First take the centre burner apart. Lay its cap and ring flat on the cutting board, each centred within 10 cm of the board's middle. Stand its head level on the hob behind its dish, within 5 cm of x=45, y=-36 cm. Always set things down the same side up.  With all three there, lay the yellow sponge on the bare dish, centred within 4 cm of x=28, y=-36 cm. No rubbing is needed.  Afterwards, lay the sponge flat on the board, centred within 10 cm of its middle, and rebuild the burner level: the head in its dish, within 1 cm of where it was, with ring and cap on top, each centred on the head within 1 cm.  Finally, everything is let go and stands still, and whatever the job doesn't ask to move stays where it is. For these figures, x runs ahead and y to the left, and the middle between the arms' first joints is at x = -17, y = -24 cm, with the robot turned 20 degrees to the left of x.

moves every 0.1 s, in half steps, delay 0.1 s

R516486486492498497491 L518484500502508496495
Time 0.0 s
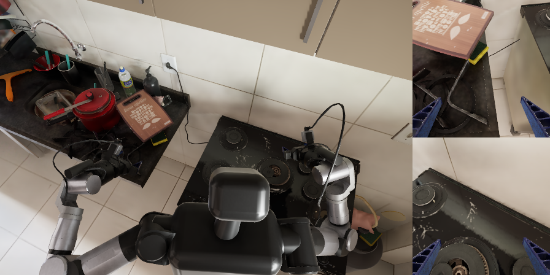C557 R602748397483560579598503519104e625745300 L421746384536558573589503454103e397712269

R531472473485494494491 L536468500507516493494
R542460470485494494486e555422494 L540460502509520493490
R542460468485496494490e554414484 L540460502507520493493
R544464467483496494486 L540460504507520493490
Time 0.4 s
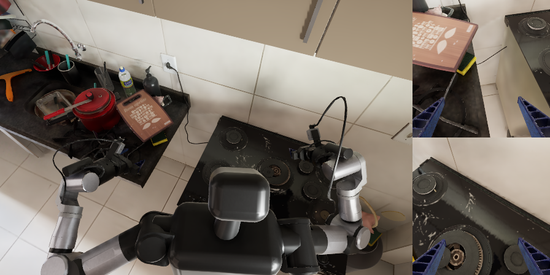C557 R609741391482569570597501524088e631735300 L429740384549552570582501442093e396713271

R542464466483496494490 L540460504507520493493
R542462468485496494486e532418485 L542462503507520493490
R540462468483494494490e531410477 L542462501507520493493
R544466467481496494486 L542462501507520491491
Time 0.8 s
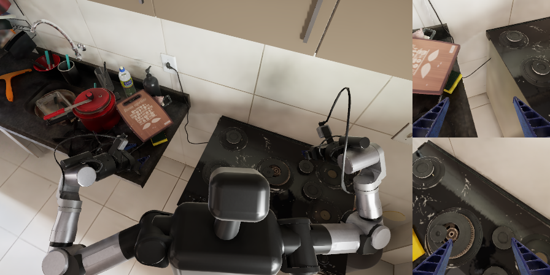C557 R616734383482578560596500528071e638719298 L438731384562545564572500431081e395714277

R542466468483496494490 L542462503507520491494
R540464468483494494486e510420483 L542462503507520493490
R538464468483494494490e507410477 L542462503507522493493
R526482481490500497494 L524478501504512496500
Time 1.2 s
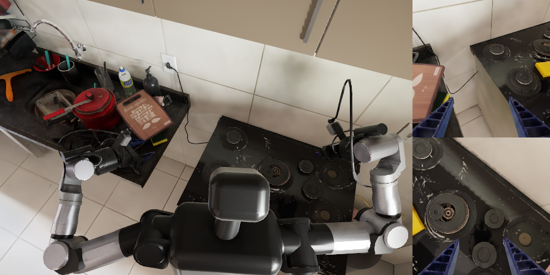C557 R624726377483586549594500533054e640705296 L447723384574538556561500421069e394715282

R511498493 L504496500e501510510
Le502510504
hold
hold
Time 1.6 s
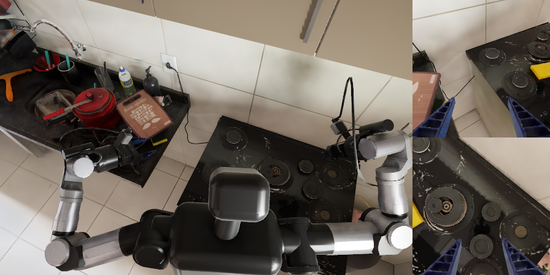C557 R625726376484586548595500532053e640701295 L448722384574538556560501420069e394716284

hold
L502502502e500502504
L499508506496498496500e501508506
L496518514495494493500e503518508
L494528521493492491500e505528511
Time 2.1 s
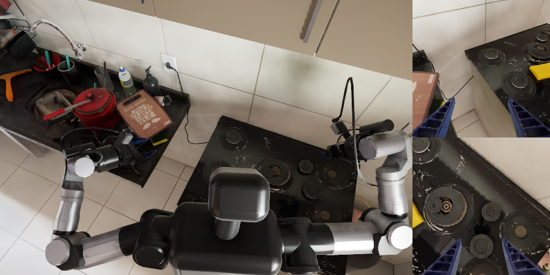C557 R626726376484586548595500532053e640701295 L448725385574537556561497421069e394718285

L497536530493490489500e506536517
L502544536491490487500e510544523
L514552540487490487500e513548530
L525560543486490484500e516552536
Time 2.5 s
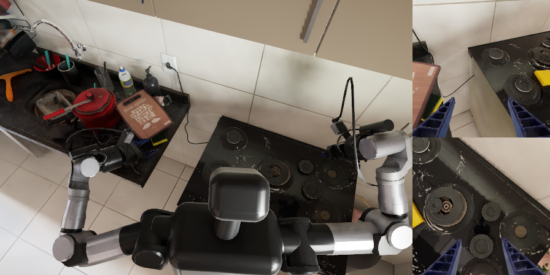C557 R626726376484586548595500532053e640701295 L448734392573536559566487426069e396726290

L541566545486494484500e521556543
L559570549484496484500e526558553
L581570549482498484500e533558562
L602568545483502486500e541556569
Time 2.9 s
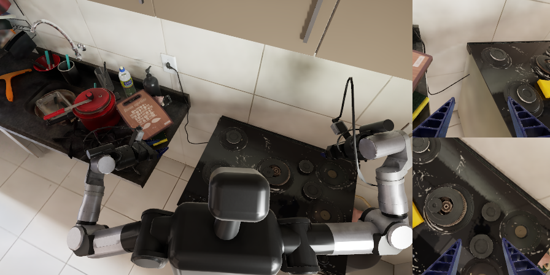C557 R626726376484586548595500532053e640701295 L460749402574535557567471432069e402737300

L624566542483508490500e546550576
L645560536485512492500e553542584
L660552526488514497500e561536585
L672546513490518501500e567528586
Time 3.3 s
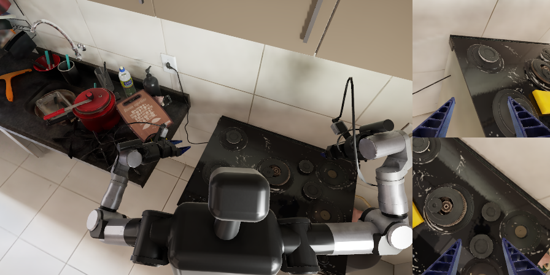C557 R626726376484586548595500532053e640701295 L488762409579537548561460431069e412746316

L683536500494520503500e571516588
L684530488497522508500e575506587
L680524472501524512500e579498583
L673520463506524515500e580490577
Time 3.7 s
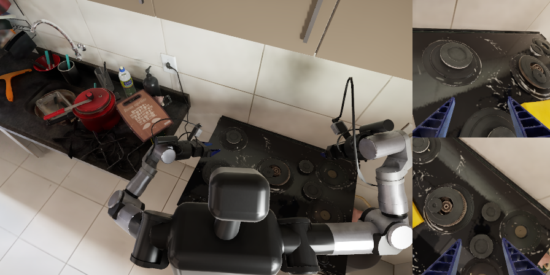C557 R626726376484586548595500532053e640701295 L525769407583543535552461424069e427748333

L662518452510526515500e581482571
L649518446512526517500e580476563
L631516444516524518500e576470557
L617514445520522516500e571468548
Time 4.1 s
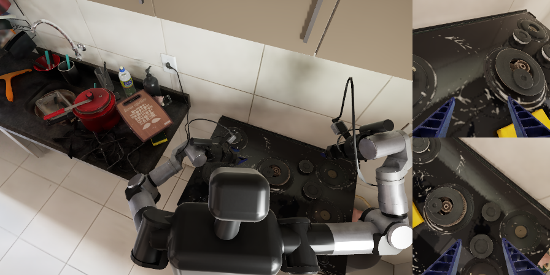C557 R626726376484586548595500532053e640701295 L556773396583551524542473413069e443744346

L598516447520520516500e566468540
L582516451520520516500e561468531
L567516457521518514500e553470526
L552514466517514512500e544474519
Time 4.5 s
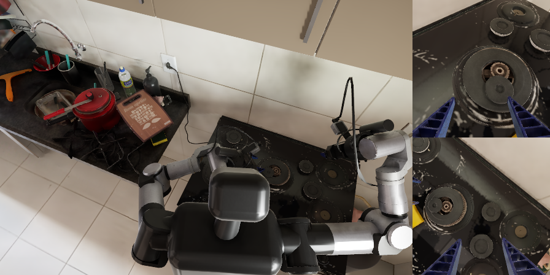C557 R626726376484586548595500532053e640701295 L574776386580556521531491405069e455739353

L539512472515510510500e535478514
L526508481511508505500e525484509
L515506488506506503500e513490506
L506502499e506496503
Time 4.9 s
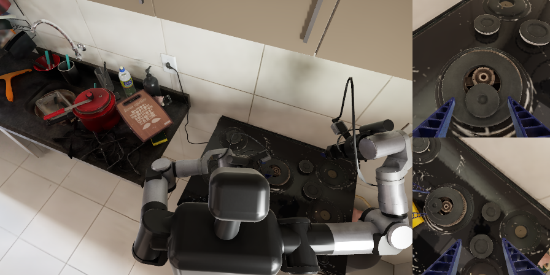C557 R626726376484586548595500532053e640701295 L579778381579559520525499403069e461735355

hold
hold
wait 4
L502502502
L502508502
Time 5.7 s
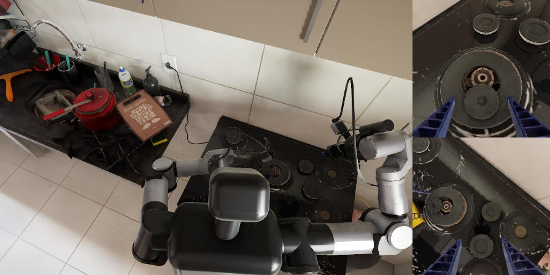C557 R626726376484586548595500532053e640701295 L580778381578559520525500403069e461735355

L502510500
L500512498
L500512498
L502512498
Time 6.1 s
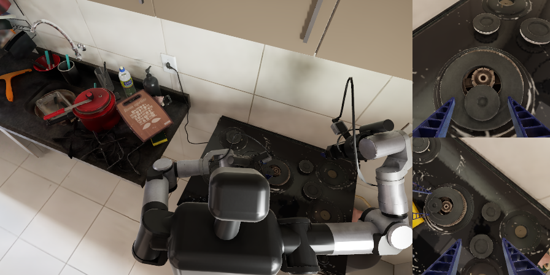C557 R626726376484586548595500532053e640701295 L580780381579558520525500403069e462736355

L502514498
L502512498
L500512500
L500512500
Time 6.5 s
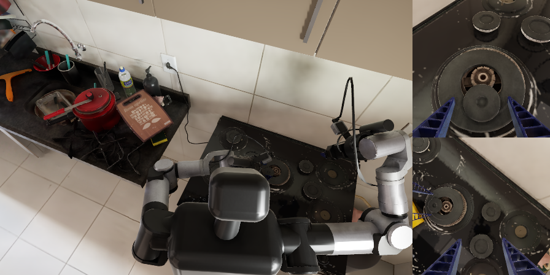C557 R626726376484586548595500532053e640701295 L581781381579558520525500403069e462736354

L500514500
L500510498
L500510498
L500512498
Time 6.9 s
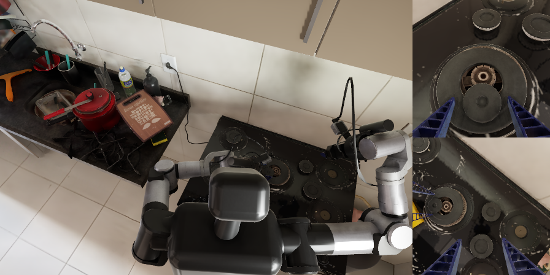C557 R626726376484586548595500532053e640701295 L581783381579558520525500403069e463737354

L500512498
L500512498
L500512498
L498514498
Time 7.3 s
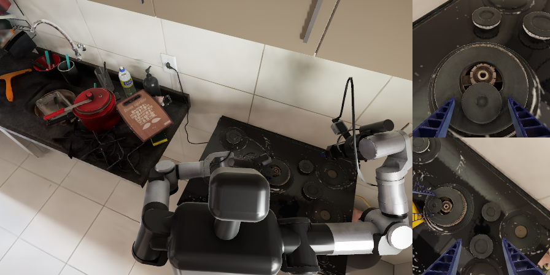C557 R626726376484586548595500532053e640701295 L581785381579558520525500403069e463738353

L498512500
L500512500
L500512498
L498514496
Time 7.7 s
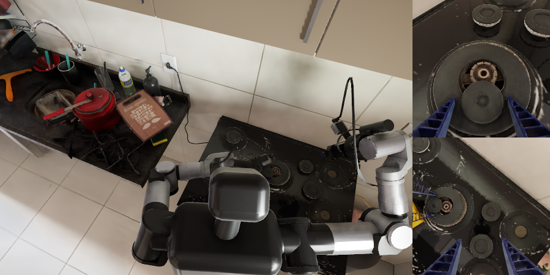C557 R626726376484586548595500532053e640701295 L582786382579558521525500403069e463738353

L500500500
L500500500500500500500
hold
hold
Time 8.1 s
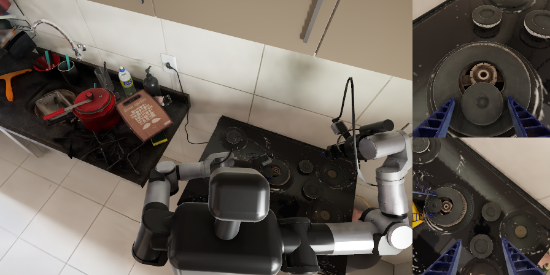C557 R626726376484586548595500532053e640701295 L582786382579558521525500403069e463738353

hold
L500502498500500502493
L500502498498500502493
L498502500498500502474
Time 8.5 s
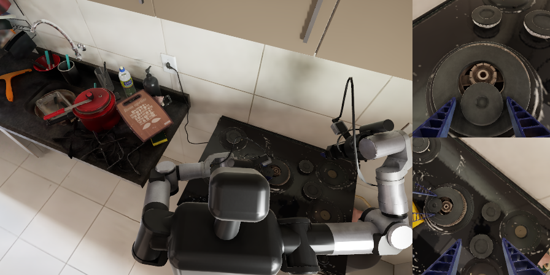C557 R626726376484586548595500532053e640701295 L582786381579558520525499403063e463739353

L498502502500500502477
L498502502500500502487
L498502502500500502489
L498502500500500500489
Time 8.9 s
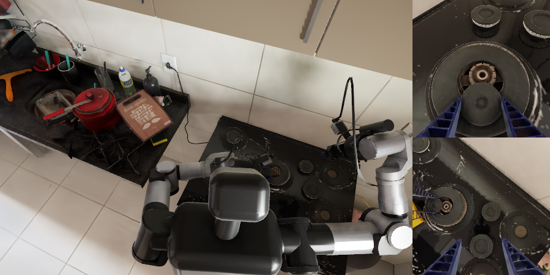C557 R626726376484586548595500532053e640701295 L582786381579558520525499403052e464738353

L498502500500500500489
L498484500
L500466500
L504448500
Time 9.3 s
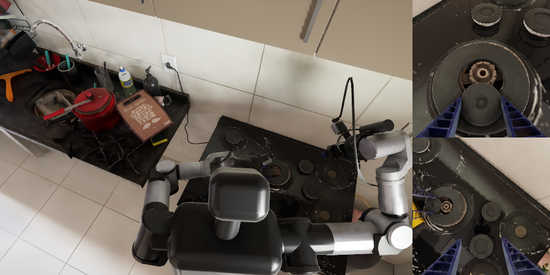C557 R626726376484586548595500532053e640701295 L581784382578559520525499403052e463737354

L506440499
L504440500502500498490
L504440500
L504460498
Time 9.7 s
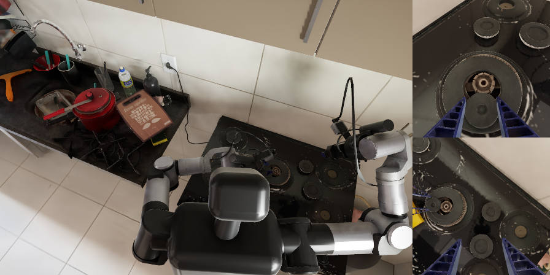C557 R626726376484586548595500532053e640701295 L581774382578559521526500403041e463733356

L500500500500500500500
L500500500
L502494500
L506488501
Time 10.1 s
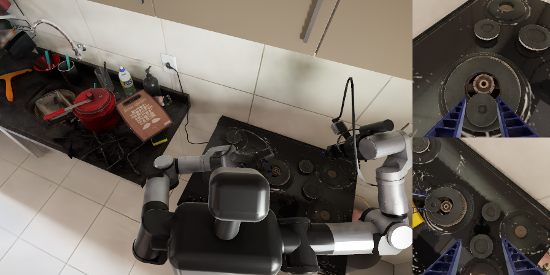C557 R626726376484586548595500532053e640701295 L581773382577560521526500403041e463731357

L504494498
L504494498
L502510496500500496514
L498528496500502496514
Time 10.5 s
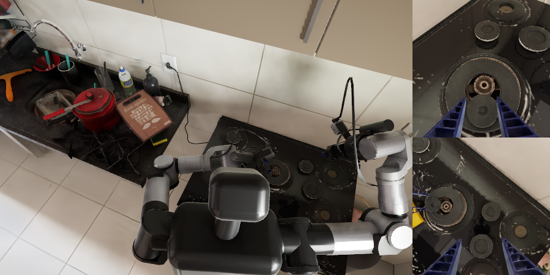C557 R626726376484586548595500532053e640701295 L581773382578559521526500403046e463732356

L497540492500502498520
L496534498500500498513
L498526496500500498507
L500522498
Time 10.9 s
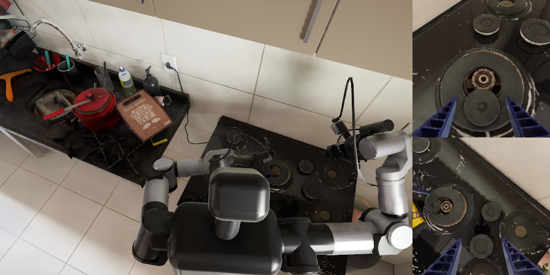C557 R626726376484586548595500532053e640701295 L580780381579558521525501403066e462736355

L502516496
L502514498
L504510498
L502508498
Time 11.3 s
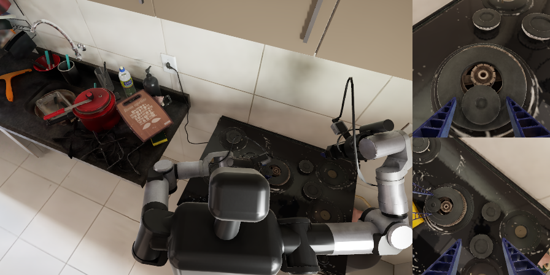C557 R626726376484586548595500532053e640701295 L580783381579558521525500403066e462737354

L502508498
L502510498
L502510498
L502504498
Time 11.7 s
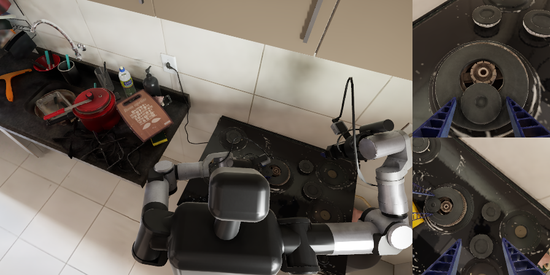C557 R626726376484586548595500532053e640701295 L580785381579558521525500403066e462738353

hold
L504498498
L504498498
hold
hold
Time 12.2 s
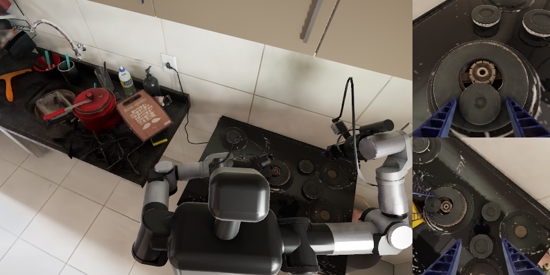C557 R626726376484586548595500532053e640701295 L581785381579558521525500403066e462738353

hold
L498502500
L496504502
L496506502498500500500
L494506503
L496504504
L496502502
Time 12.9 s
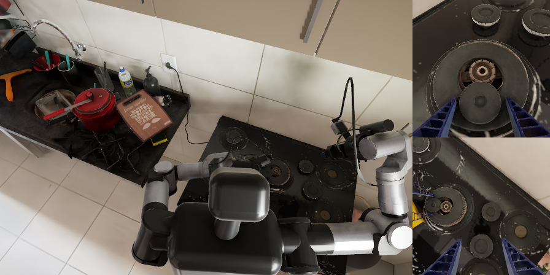C557 R626726376484586548595500532053e640701295 L580786381579558520525500403066e462739353

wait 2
L498502500500498502495
L498502500500500502495
L498502498498500502476
L498502502500500500478
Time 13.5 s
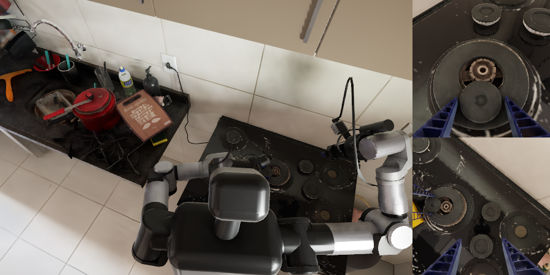C557 R626726376484586548595500532053e640701295 L580786381579558520525499403053e461739353

L498502502500500500488
L498502502500500500489
L498502502500500502489
L498502502500500502489
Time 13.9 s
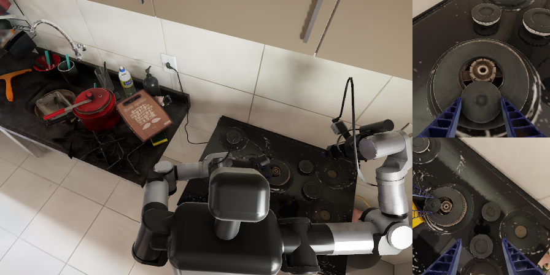C557 R626726376484586548595500532053e640701295 L580786381579558520525499403052e461738353

L500502500
L500502500
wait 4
L500482498
L500464498
L502446500
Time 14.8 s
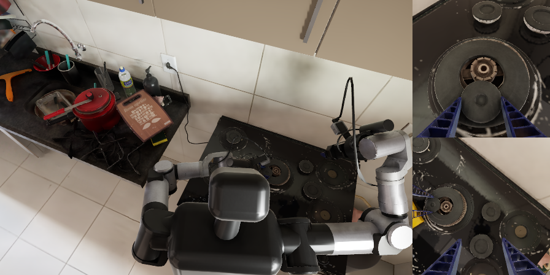C557 R626726376484586548595500532053e640701295 L579785381577560520525499403052e461737354

L506436501
L506436501
L506436499
L504456498
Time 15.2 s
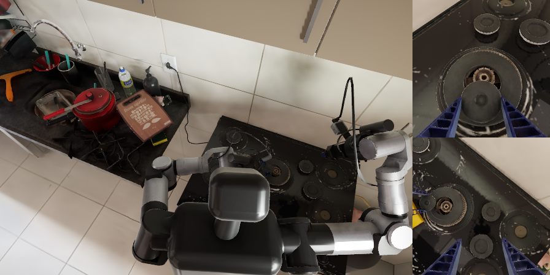C557 R626726376484586548595500532053e640701295 L579774381577560520525499403052e461733356

L506478499
L504490498
L504490498
L504490498
L504490498
L504492498
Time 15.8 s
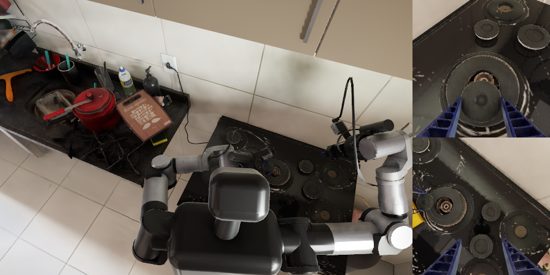C557 R626726376484586548595500532053e640701295 L579772381578559520525500403052e461731357

L502494500
L502496500
hold
hold
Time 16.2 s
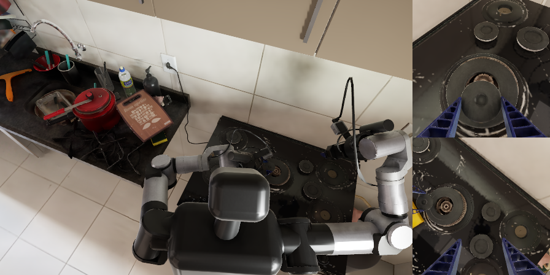C557 R626726376484586548595500532053e640701295 L579771381578559520525499403052e461731357

hold
L492496519502494500490e496502500
L468486573504478500490e488504499
L426474641504456502490e476506497
L373464701506432503490e466506494
L313456733506414501490e458508493
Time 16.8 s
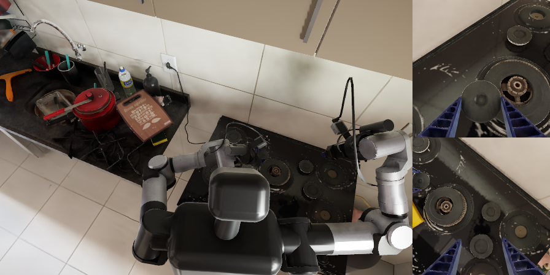C557 R626726376484586548595500532052e640701295 L566765407568558545552504415052e457732356

L251454734502402500490e453508491
L336474635500438500490e471506493
L308476614500434498490e471504493
L216468626501406494490e459508487
